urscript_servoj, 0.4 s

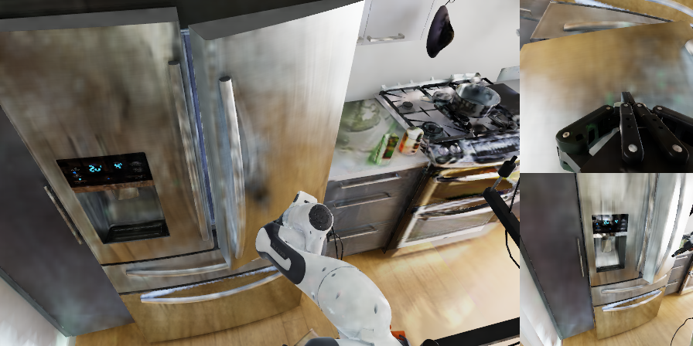R joints 1 -28 -44 -150 3 164 -34, 416 -337 207, 60 -14 -79, 25 97 1, 0. Camera -99 170 1151, 55 -45 -70, -63 -78 1
servoj([0.0132, -0.4821, -0.7742, -2.6226, 0.0588, 2.8541, -0.6002])
rq_move(255)

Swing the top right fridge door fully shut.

servoj([0.1006, -0.4159, -0.8267, -2.5545, 0.1042, 2.8711, -0.6291])
rq_move(254)
